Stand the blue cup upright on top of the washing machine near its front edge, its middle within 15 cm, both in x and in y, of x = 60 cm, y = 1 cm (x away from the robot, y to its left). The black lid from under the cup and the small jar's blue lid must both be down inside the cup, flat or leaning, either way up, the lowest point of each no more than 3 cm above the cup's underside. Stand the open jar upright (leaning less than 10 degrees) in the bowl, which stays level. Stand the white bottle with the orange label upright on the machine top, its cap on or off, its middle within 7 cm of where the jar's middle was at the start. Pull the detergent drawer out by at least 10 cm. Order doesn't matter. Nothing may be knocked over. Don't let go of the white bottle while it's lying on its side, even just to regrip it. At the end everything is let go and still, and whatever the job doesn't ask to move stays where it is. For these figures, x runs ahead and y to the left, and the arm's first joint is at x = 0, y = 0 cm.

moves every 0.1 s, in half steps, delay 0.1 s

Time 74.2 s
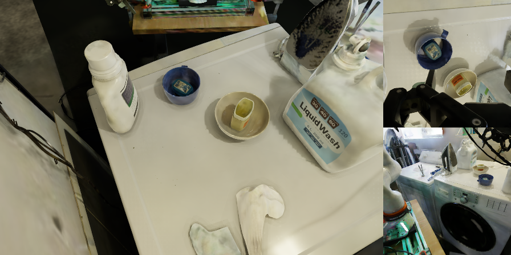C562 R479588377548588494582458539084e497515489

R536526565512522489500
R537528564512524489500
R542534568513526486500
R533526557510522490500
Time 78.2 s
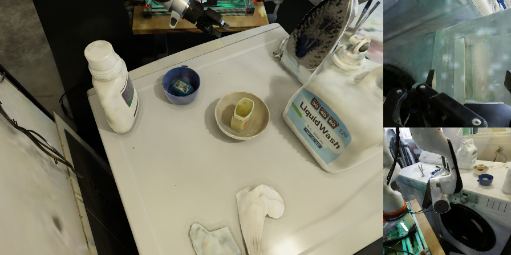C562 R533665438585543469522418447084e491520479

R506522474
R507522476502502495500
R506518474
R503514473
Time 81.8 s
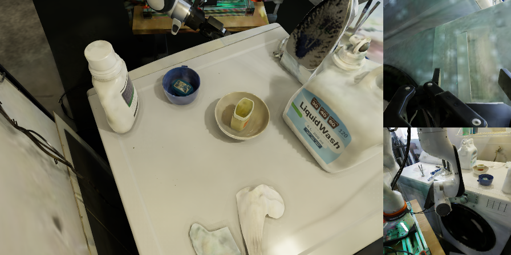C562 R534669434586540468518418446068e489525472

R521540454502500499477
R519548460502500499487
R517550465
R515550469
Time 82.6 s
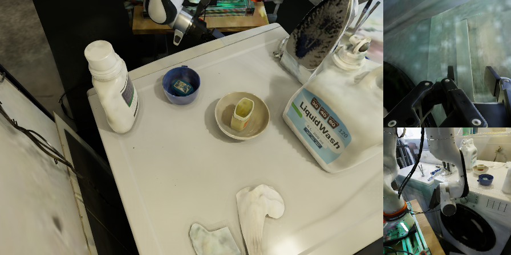C562 R536674427587538469517418446041e487530465

R508550486
R509544488498502505500
R508540489498502505500
R509536491498500508500
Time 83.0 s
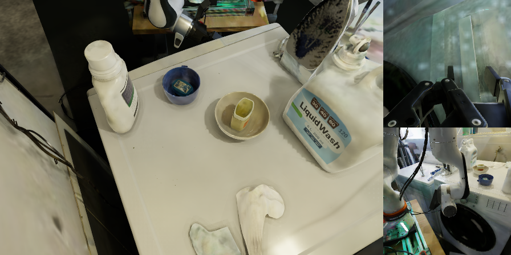C562 R536676426587538469516418445041e486532463

R507532492498500508500
R507530492497500506500
R507530492498500505500
R508526493
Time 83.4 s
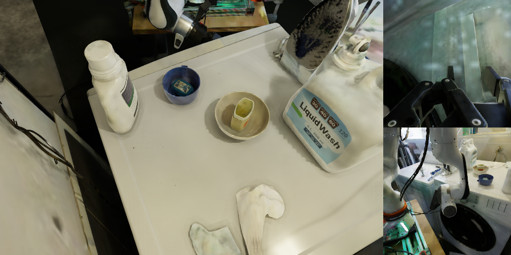C562 R536677426587539468517418446041e486533462

R507520496
R504512498
R500512500
R500510500
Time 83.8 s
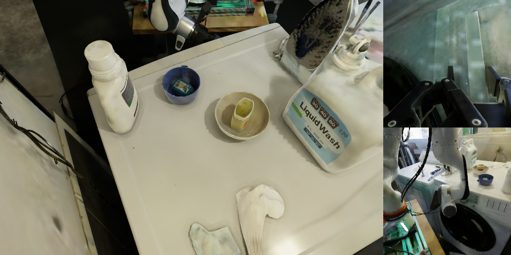C562 R537679425586539468518417446041e485534460

R500510500
R494510510
R490510519
R478510544
R468510570
R454510596
R444510619
R440510631
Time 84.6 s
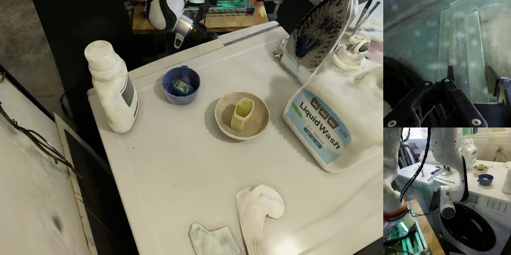C562 R535679429586539468517417447041e484534461

R437510635
R438510632505500504500
R439510627505500504500
R448510608505500504500
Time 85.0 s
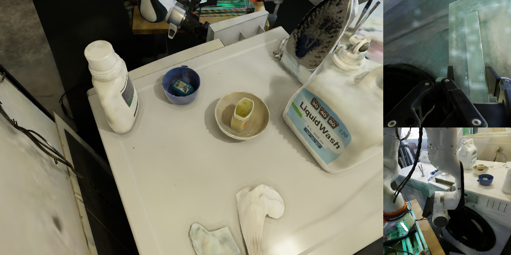C562 R529679443587538467517416448041e479534464

R455510593505500504500
R468510566505500504500
R476510547505500504500
R482494533506500503500
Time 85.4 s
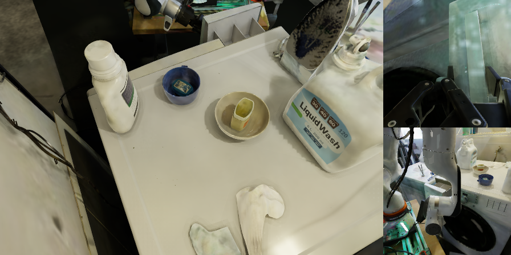C562 R525679452586538467517416448041e475534466

R483478527506498503500
R473468531506498503500
R461458533506500503500
R460458531
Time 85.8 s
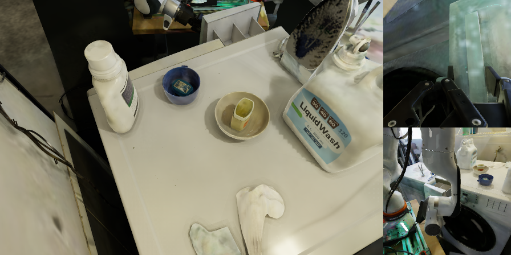C562 R524678454586539468518417448041e475533467

R464458526
R470462521
R477462520
R478462519
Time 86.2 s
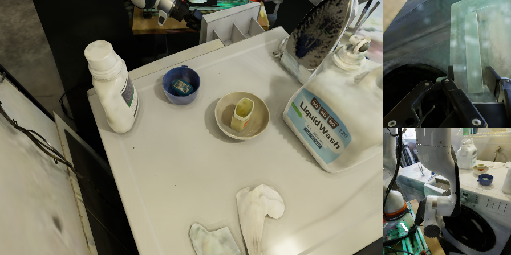C562 R519676456585541468520418447041e476530471

R485464518
R490466515
R495468512
R498470513
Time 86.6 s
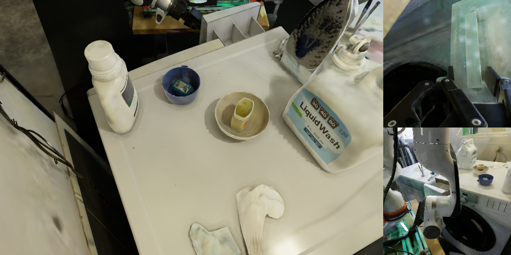C562 R517675457585542469520418446041e476529473

R498472508
R496478502
R499484498
R502490495
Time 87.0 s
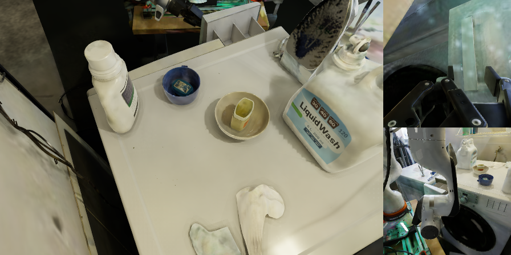C562 R516673459585541468519419445041e477526476

R503496496
hold
R502504499
R500506500
